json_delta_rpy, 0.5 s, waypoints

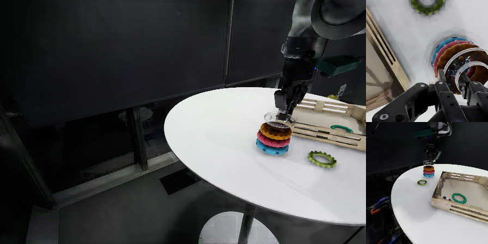R 548 53 112, -1 2 -100, -3 100 2, 23. Camera 284 561 360, 77 -43 -47, -51 -86 -4

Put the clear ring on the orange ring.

{"arm": {"position": {"x": 6.3, "y": -0.8, "z": -3.2}, "rotation": {"roll": -1.2, "pitch": 0.1, "yaw": -1.0}, "grip": 0.00}}
